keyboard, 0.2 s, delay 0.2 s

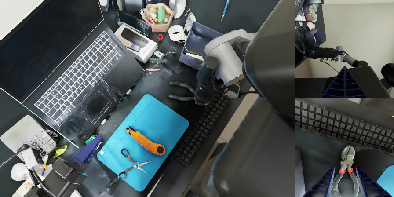R 183 939 344, -1 100 0, -30 0 -95, 49. L -109 608 123, 55 0 84, 2 -100 -2, 0. Camera 955, 0 94 33, 100 0 0

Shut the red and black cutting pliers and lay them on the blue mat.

R> f3
